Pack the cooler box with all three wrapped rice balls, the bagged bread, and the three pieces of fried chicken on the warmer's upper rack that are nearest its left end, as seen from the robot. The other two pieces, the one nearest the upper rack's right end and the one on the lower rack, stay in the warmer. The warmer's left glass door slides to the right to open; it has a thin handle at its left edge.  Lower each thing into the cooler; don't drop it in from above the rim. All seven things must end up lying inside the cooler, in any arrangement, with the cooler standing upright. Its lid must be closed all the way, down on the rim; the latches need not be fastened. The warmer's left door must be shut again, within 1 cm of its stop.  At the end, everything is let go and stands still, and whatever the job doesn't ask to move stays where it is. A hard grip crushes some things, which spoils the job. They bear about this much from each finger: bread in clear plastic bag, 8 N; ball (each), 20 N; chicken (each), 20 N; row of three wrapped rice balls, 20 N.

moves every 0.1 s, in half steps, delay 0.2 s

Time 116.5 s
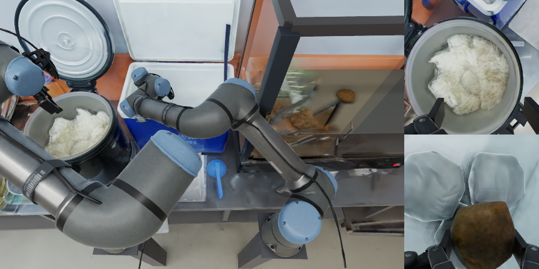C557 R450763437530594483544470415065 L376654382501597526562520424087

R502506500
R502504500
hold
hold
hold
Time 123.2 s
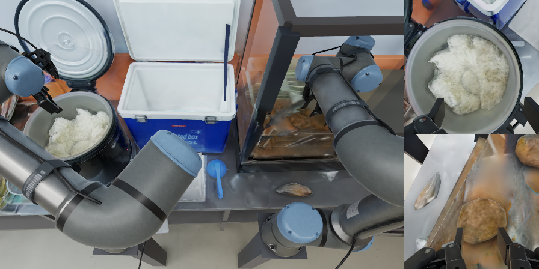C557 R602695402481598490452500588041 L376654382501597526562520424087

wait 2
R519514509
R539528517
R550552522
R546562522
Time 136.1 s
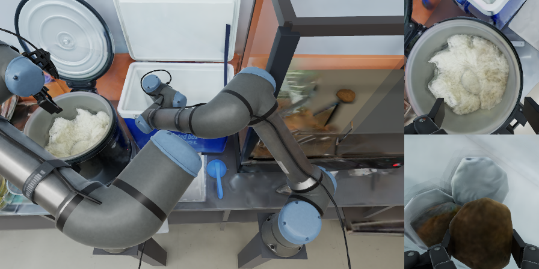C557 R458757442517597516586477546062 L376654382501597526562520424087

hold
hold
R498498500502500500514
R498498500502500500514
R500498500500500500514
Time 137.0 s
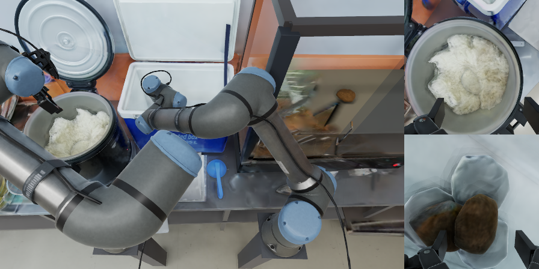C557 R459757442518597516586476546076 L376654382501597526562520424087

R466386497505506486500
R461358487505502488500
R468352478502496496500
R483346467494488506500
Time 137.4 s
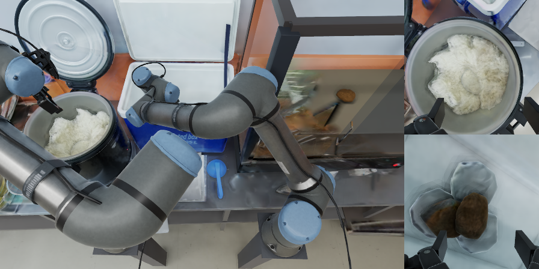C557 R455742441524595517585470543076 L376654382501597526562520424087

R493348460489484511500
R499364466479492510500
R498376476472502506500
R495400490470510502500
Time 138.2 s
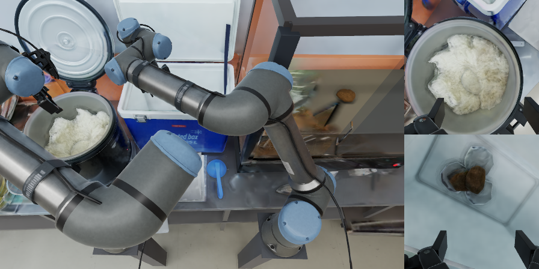C557 R451698433519598499585484550076 L376654382501597526562520424087

R498492498
hold
hold
hold
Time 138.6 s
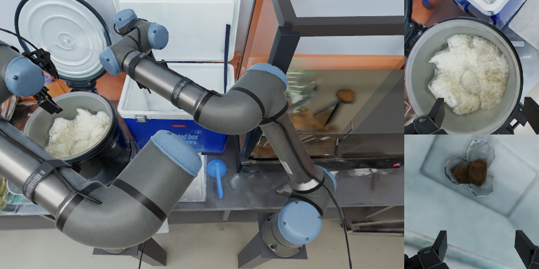C557 R450692432520598493586486549076 L376654382501597526562520424087

R513500487
R524500476500496502500
R552492444502490506500
R566484425505484508500
R594480394507482510507
R607480385507480511507
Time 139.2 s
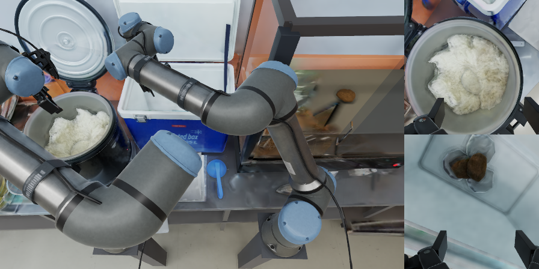C557 R456693426519598494584487552076 L376654382501597526562520424087

R619480376503482516507
R619478378501482516500
R619480378501484516500
R621480376503482516500
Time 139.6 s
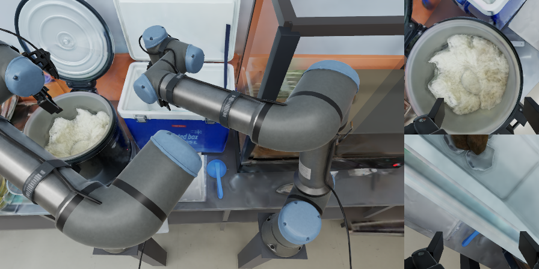C557 R475690406512599499579491561083 L376654382501597526562520424087

R619480376505482516500
R619482374505482514500
R619482376505482514500
R619484376505482514500
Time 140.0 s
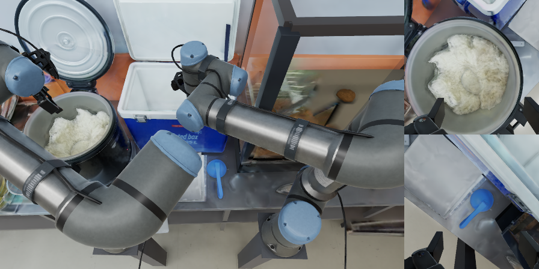C557 R497687383503600501572497569083 L376654382501597526562520424087

R630490392507478515500
R641496405510474519500
R656508438512470521500
R661514459516468525500
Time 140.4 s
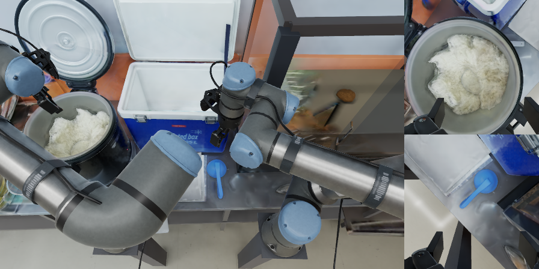C557 R519684362494600505563500578083 L376654382501597526562520424087

R658524496516466525500
R654526516516464527500
R642530541512464525500
R593520529507476515500
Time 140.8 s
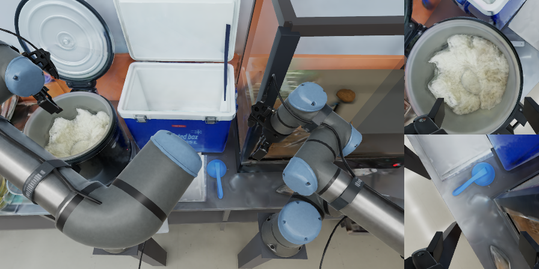C557 R544686356479597511548501588083 L376654382501597526562520424087

R591524537507476515500
R591526563506468522500
R616536599506454530500
R562532630500452530500
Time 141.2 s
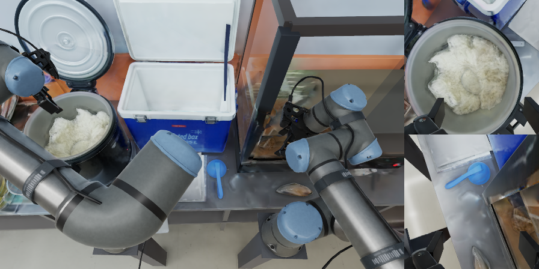C557 R564691361466593511532500595083 L376654382501597526562520424087

R519530641496454526500
R473524647494470529500
R461522641497484532500
R453518616503504536500
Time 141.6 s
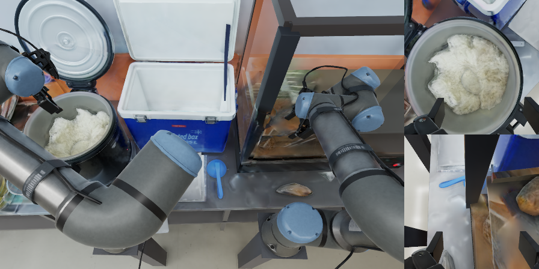C557 R577697385446584498501503600083 L376654382501597526562520424087

R454514602505512534500
R461510569506512526500
R466508555504506520500
R480504530503502510500
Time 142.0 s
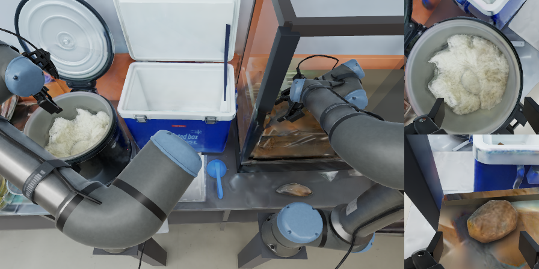C557 R569700406430572499501502600083 L376654382501597526562520424087

R491502515
hold
hold
hold
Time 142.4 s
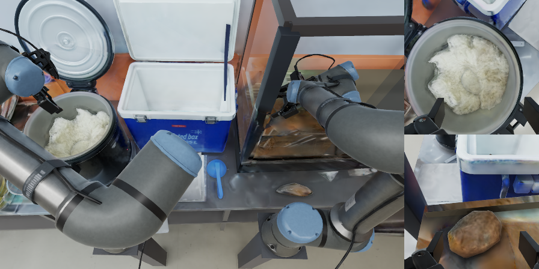C557 R566701411426567501502501600083 L376654382501597526562520424087

R480508500501498508500
R460520499501496514500
R440532497500496522500
R438536497500496522500
R450540498499498516500
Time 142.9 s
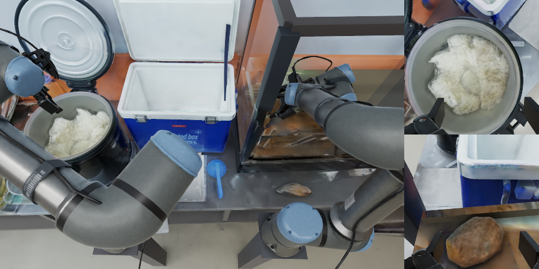C557 R563702411423564501501500600083 L376654382501597526562520424087

R464542499499498508500
R480536498
R488528497
R496512498
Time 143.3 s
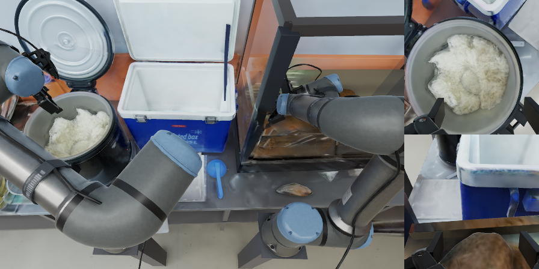C557 R553710411417556499499500600083 L376654382501597526562520424087

R502504498
R504498498500500500488
R504498500500500500488
R513496489502498496488
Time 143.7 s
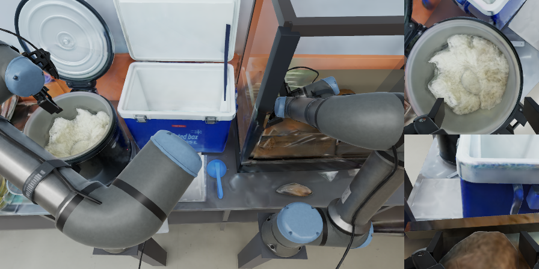C557 R552712411417556499499501600083 L376654382501597526562520424087

R522498476499496492500
R531498463501496488500
R531498461499496488500
R537498463501494484500
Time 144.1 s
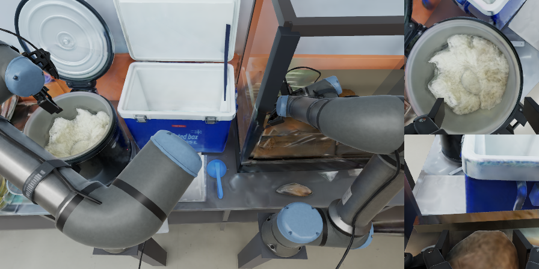C557 R555712409419558498498501600071 L376654382501597526562520424087

R542498467501492482500
R550498472502492478500
R554498474502494478500
R558498475502494474500
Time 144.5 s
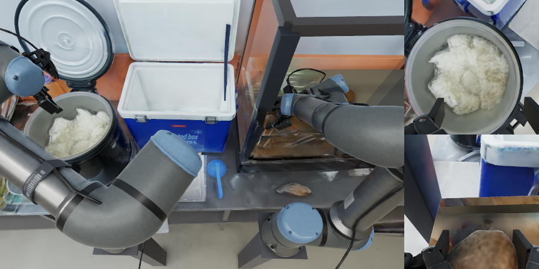C557 R562712402425566495494501600071 L376654382501597526562520424087

R560498477502494474500
R557498480502494476500
R551498482502494478500
R529498488501496486500
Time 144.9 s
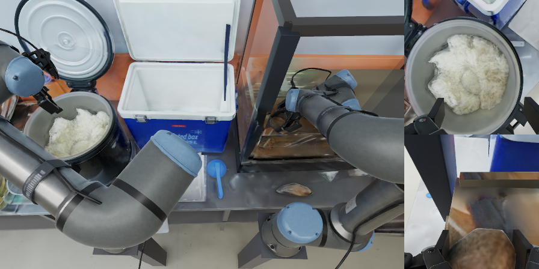C557 R572712398437577493490501599071 L376654382501597526562520424087

R514498495502498494500
hold
hold
hold
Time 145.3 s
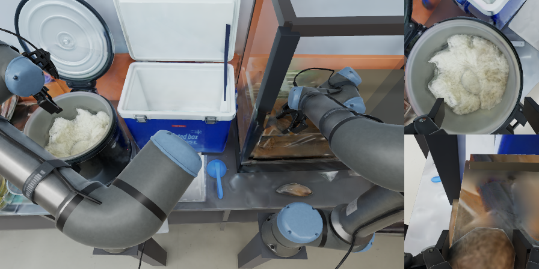C557 R577712396443582492488501599071 L376654382501597526562520424087

hold
R498478500502502500505
R496456500506504500506
R496446500506512498505
R498454502502520496500
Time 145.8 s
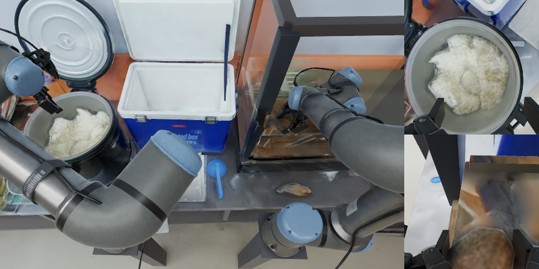C557 R577711396443582492488501599071 L376654382501597526562520424087

R502470504495538492500
R506480504489550489500
R512488503484566479500
R514492503480574471500
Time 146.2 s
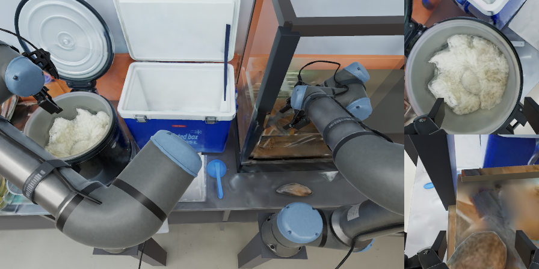C557 R577702396445584502505500600077 L376654382501597526562520424087

R516494503479574460500
R514496503476568456500
R512498501478556456500
R512498501479548458500
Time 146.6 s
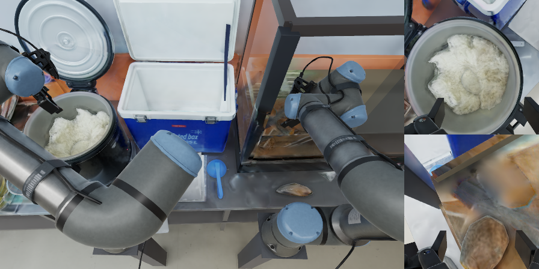C557 R580701397466593512548507588077 L376654382501597526562520424087

R510498501483538465500
R508496501486532469500
R504500502490524479500
R502498502491518483500
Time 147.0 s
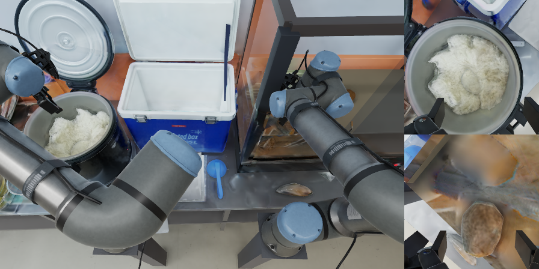C557 R582701397491599506570502571077 L376654382501597526562520424087

R502500502495508492500
hold
hold
hold
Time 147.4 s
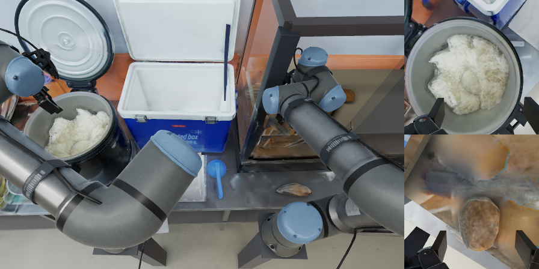C557 R582700397503600501579497562077 L376654382501597526562520424087

hold
R502524500
R504546498
R504564498
R502560500
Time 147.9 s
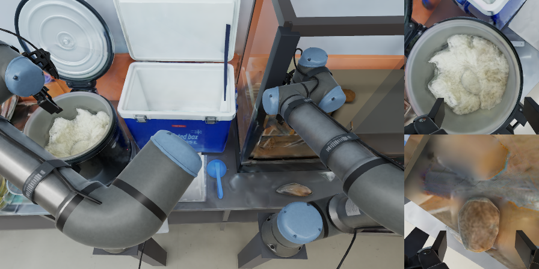C557 R583703397503600501579497562077 L376654382501597526562520424087

R502546500
R502532500
R500516500
R500508500
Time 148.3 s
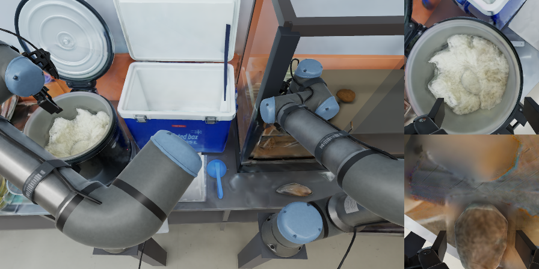C557 R583712397503600501579497562077 L376654382501597526562520424087

hold
hold
hold
R500502500500500500479
R500500500500500500479
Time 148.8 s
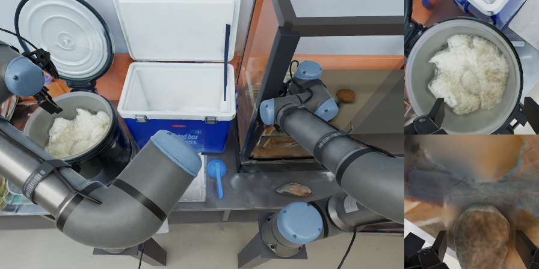C557 R583713397503600501579497562077 L376654382501597526562520424087

R500500500500500500479
R500500500500500500495
hold
hold
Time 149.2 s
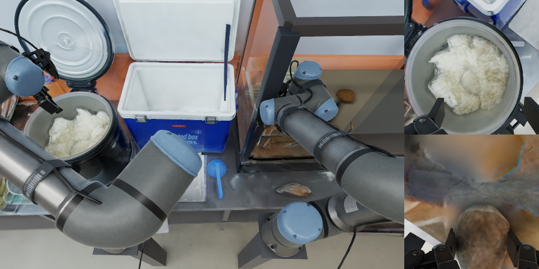C557 R583714397503600501579497562056 L376654382501597526562520424087

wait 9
R500500500500500500507
R500500500500500500507
R500500500500500500506
hold
hold
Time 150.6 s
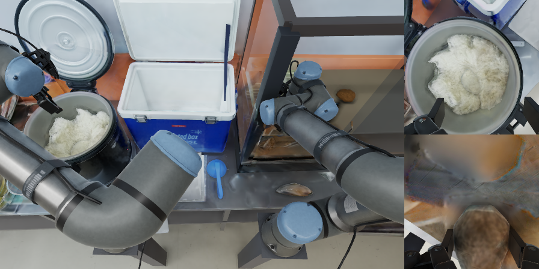C557 R583714397503600501579497562062 L376654382501597526562520424087

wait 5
R500500500500500500492
R500500500500500500492
R500500500500500500493
hold
hold
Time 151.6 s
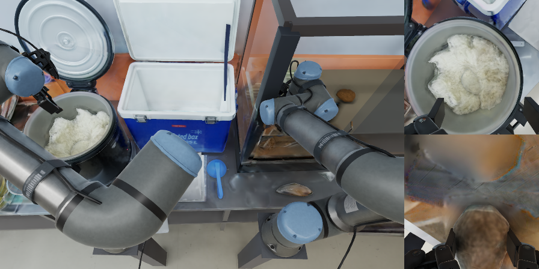C557 R583714397503600501579497562055 L376654382501597526562520424087

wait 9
R500482500
R500464500
R498440502
R498432502
R498438502
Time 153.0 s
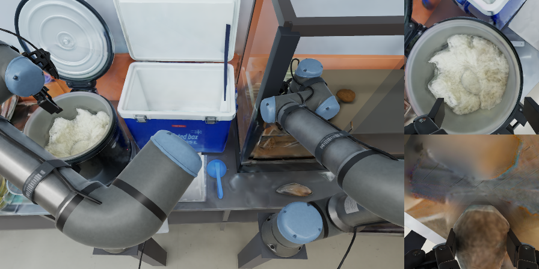C557 R583710396503600501579497562055 L376654382501597526562520424087

R498450502
R498472502
R498486502
R498496502
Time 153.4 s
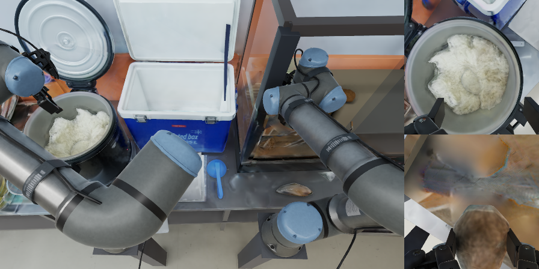C557 R583701396503600501579497562055 L376654382501597526562520424087

R498496502
R498496502
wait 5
R512496477502500500500
R524492454506500502500
R539486409510500503500
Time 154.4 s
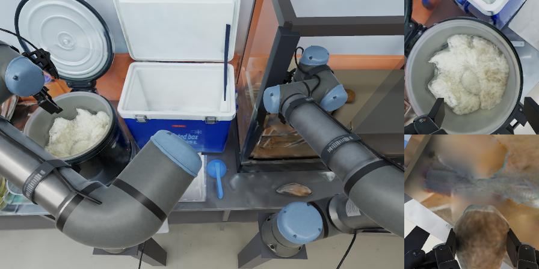C557 R583699397503600501579497562055 L376654382501597526562520424087

R545482384512500505500
R515474356508500503500
R482472345
R428472353496500500500
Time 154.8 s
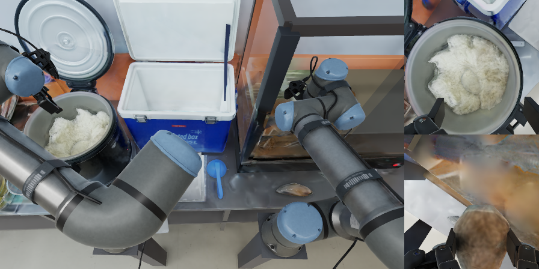C557 R589696381501600508579495562055 L376654382501597526562520424087

R403474367492498501500
R368474408492498501500
R355474435
R340474474500502500500
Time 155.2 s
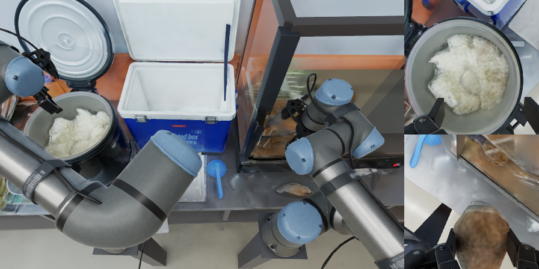C557 R576691356500600506578497562055 L376654382501597526562520424087

R339474495
R339478523500504498500
R341480541498506498500
R347486566496508496500
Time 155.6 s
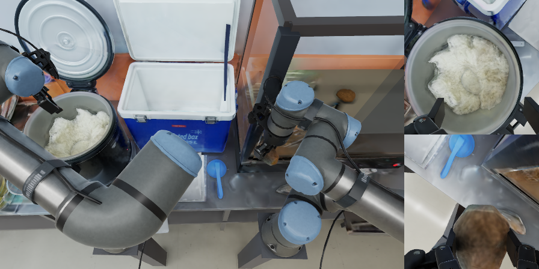C557 R548686351499600505579497562055 L376654382501597526562520424087

R352490580494508494500
R363498599493506492500
R370502606493504490500
R377506616495504490500
